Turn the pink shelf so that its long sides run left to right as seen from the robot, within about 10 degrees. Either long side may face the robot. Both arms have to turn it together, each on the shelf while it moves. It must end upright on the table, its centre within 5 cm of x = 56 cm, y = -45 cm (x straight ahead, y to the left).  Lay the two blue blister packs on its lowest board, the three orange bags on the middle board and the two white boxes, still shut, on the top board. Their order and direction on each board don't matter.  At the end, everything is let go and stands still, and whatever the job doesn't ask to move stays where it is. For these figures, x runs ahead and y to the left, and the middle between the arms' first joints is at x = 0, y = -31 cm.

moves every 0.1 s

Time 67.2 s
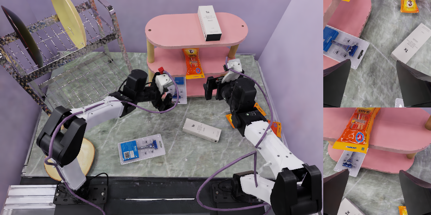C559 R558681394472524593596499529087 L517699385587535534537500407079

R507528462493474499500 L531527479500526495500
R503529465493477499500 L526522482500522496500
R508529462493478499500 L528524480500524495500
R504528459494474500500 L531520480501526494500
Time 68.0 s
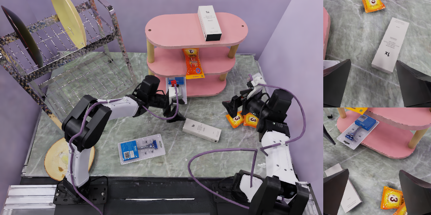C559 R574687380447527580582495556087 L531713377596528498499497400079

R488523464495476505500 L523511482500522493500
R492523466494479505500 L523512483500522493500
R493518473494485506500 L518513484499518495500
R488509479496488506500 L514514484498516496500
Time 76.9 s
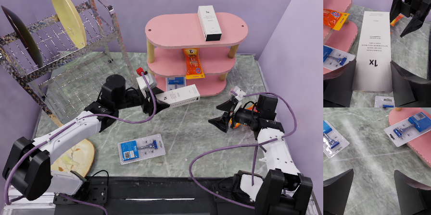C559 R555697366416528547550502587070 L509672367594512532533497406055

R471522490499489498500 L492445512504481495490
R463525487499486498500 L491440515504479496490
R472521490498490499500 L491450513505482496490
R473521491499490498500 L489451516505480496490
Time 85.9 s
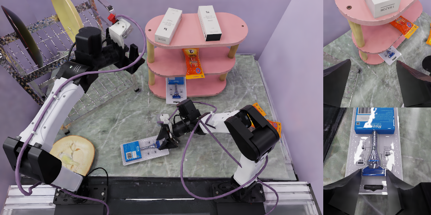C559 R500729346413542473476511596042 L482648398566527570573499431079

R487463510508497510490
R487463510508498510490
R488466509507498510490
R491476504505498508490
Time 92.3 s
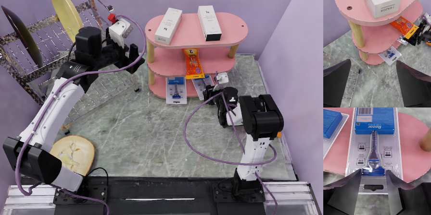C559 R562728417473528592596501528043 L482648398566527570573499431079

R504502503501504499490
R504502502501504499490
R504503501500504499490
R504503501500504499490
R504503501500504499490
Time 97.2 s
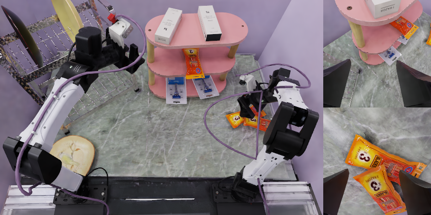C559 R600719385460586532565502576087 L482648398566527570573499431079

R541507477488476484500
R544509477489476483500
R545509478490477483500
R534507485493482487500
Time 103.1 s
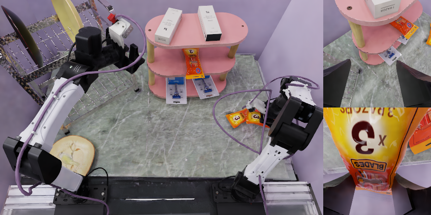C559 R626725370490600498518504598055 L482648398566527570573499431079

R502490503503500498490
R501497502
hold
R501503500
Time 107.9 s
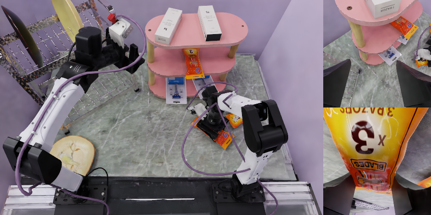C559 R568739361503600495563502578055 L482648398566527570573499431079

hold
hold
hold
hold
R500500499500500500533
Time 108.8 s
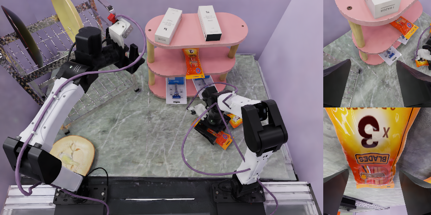C559 R568739360503600495563501578087 L482648398566527570573499431079

R502496498509500510500
R503494498514499516500
R501490503518499521500
R498489509521498524500
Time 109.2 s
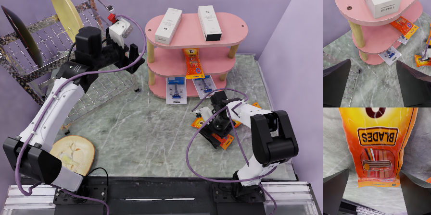C559 R571739356494600504565501576087 L482648398566527570573499431079

R495491511521497525500
R493492511522496526500
R493491511522495526500
R493490512523495526500
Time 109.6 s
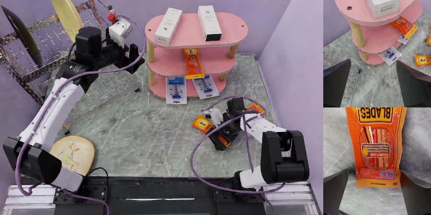C559 R573738354474594520567503574087 L482648398566527570573499431079

R492489513524494526500
R492490512524494525500
R492490511525493525500
R493491509525493525500
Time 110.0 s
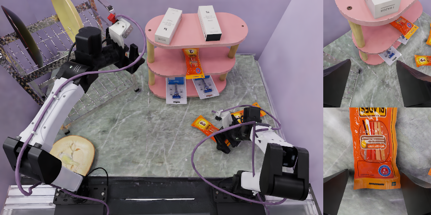C559 R573738355455581537567504574087 L482648398566527570573499431079

R493491507525493525500
R493492505524493524500
R492492503524493524500
R492493502522493523500
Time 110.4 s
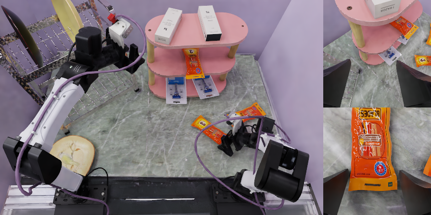C559 R574737356439561551566503575087 L482648398566527570573499431079

R493494499521494522500
R493494498518494518500
R493495497515495515500
R493495497510496510500
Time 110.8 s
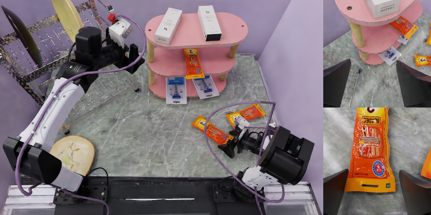C559 R575737357430542558564502577087 L482648398566527570573499431079

R493495497507497507500
R493499497504498505500
R494503497503499505500
R494503498502499505500
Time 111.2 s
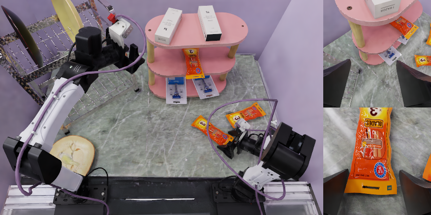C559 R574737357427537558562500578087 L482648398566527570573499431079

R496504497501499503500
R498504496500500502460
R498503496499500501460
R499503496499500501460
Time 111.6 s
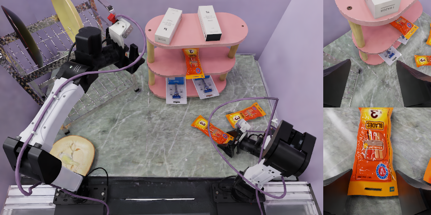C559 R573737357426534558562500578073 L482648398566527570573499431079

R499503496498500500460
R499502496498500500460
R499502496498500500460
R499488496
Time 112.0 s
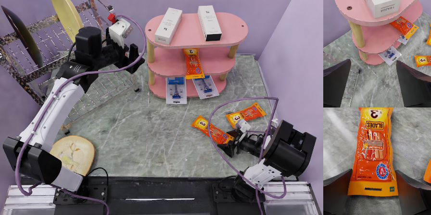C559 R573737357426534558562500579073 L482648398566527570573499431079

R499473496
R499453497
R501436503
R502444508503500502490
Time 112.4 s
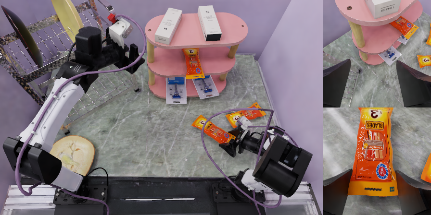C559 R573727355428539557562500578073 L482648398566527570573499431079

R500462506502500503490
R497481502500500505490
R498486504501500504490
R501485508504500503490
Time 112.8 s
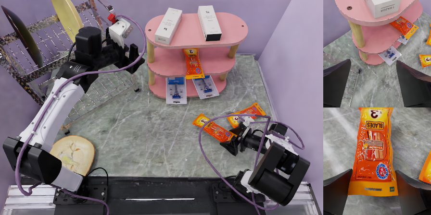C559 R572724354427539556562504578073 L482648398566527570573499431079

R502485510505500502490
R503485510506500502490
R502486510506500502490
R500489507505500502490
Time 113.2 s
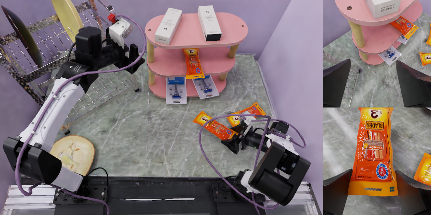C559 R573722355427538557562502578073 L482648398566527570573499431079

R499493504503500502490
R499495503503500501490
R500496502
R501498502
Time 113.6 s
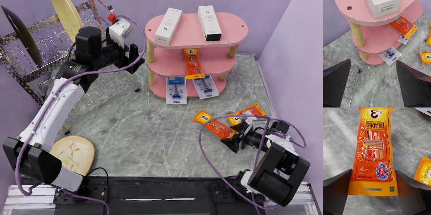C559 R573720356426535558562502578073 L482648398566527570573499431079

hold
hold
hold
hold
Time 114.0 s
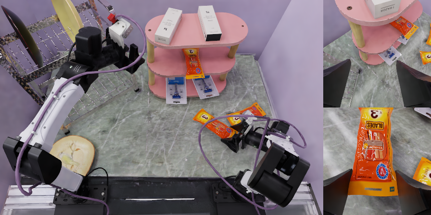C559 R573720356426535558562501578073 L482648398566527570573499431079

hold
R502492505500503501490
R503484511501506502490
R506464515504512504490
R509448517506515506490
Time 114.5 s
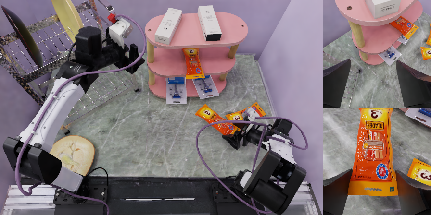C559 R575714359431533564567498574073 L482648398566527570573499431079

R510439515507516510490
R509438513505516513490
R510441515504515514490
R508442517505514512490
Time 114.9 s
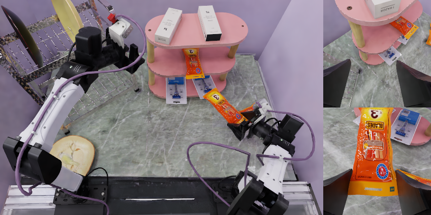C559 R577696363439521576577498563073 L482648398566527570573499431079

R506441524505514510490
R506439531505516508490
R505446541504517505490
R504454547503519503490
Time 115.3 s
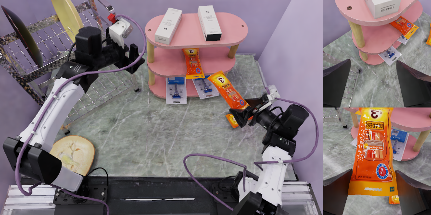C559 R575679369443513581582500557073 L482648398566527570573499431079

R505470551500521501490
R508482553497522500490
R511492553495523498490
R512496552495523496490
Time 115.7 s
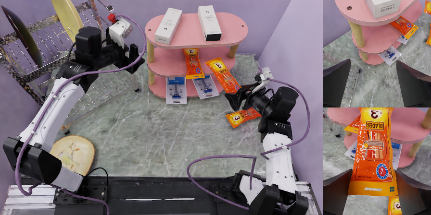C559 R572676382451519585587505549073 L482648398566527570573499431079

R512500551495523495490
R511501549495522494490
R511506548494521494490
R511509547494521494490
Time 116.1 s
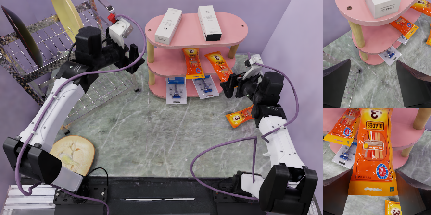C559 R571679396462529588592504539073 L482648398566527570573499431079

R510507544495519495490
R508504542497516496490
R507500540500513497490
R505497537503511497490
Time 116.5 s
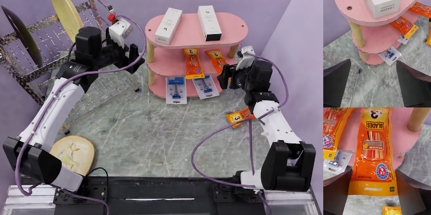C559 R571684406470537588595504531073 L482648398566527570573499431079

R504495528504509498490
R503492525506508498490
R503488523507507498490
R502488524508506498490
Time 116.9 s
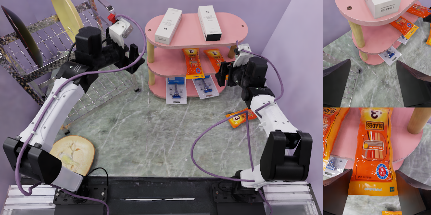C559 R571686410471539588596504529073 L482648398566527570573499431079

R502489521507506498490
R502490518507506498490
R503492517506506499490
R502494517506506499490
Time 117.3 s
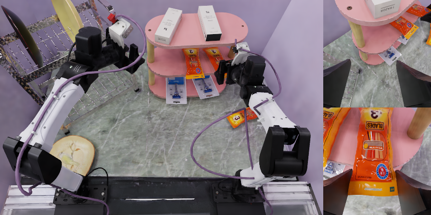C559 R570687414472538588596503529073 L482648398566527570573499431079

R503493515506506499490
R503495513505506499490
R503496512505506498490
R503496511505506498490
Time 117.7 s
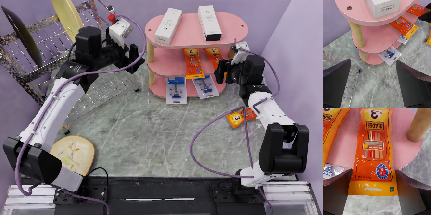C559 R570688415472537589596503529073 L482648398566527570573499431079

R503496510504506498490
R503495509504506499490
R503495508504506499490
R503495508504506499490
R503495508504506498490
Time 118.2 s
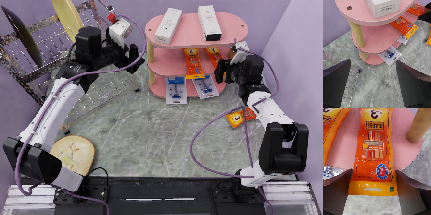C559 R570688416473536589596503528073 L482648398566527570573499431079

R503495507504505498490
R504496506503504499490
R505496504502503499490
R504497502
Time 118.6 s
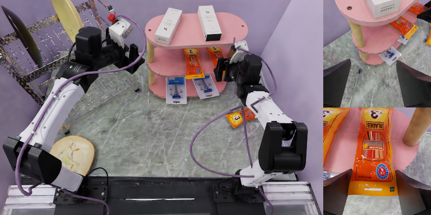C559 R570687418476534591597501525073 L482648398566527570573499431079

R502499500
hold
hold
hold
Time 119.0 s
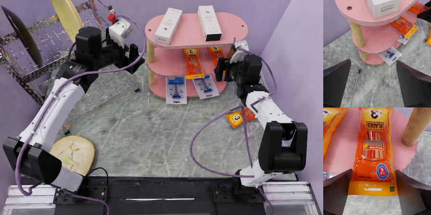C559 R571687418477534591597501524073 L482648398566527570573499431079

R500499500500500500515 L512509497499502501508
R500498500500500500515 L524518495499503501508
R500498500500500500515 L532524494498503501506
R500498500 L535532494497503502500
